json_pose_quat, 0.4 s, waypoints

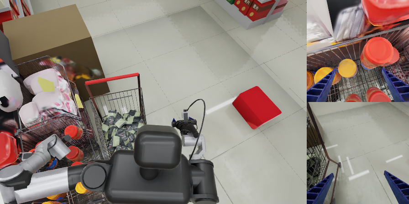R 442 -210 237, 80 14 -58, 18 -98 0, 103. L 85 644 305, -17 69 -71, 97 24 0, 97. Camera -95 -5 1421, 49 0 -87, 4 -100 2
{"right": {"position": [0.442, -0.210, 0.237], "rotation": [0.041, -0.885, -0.078, -0.458], "gripper": 0.103}, "left": {"position": [0.085, 0.644, 0.305], "rotation": [0.302, -0.571, -0.726, -0.237], "gripper": 0.097}}

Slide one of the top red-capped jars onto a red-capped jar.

{"left": {"position": [0.138, 0.686, 0.280], "rotation": [0.285, -0.622, -0.682, -0.260]}}
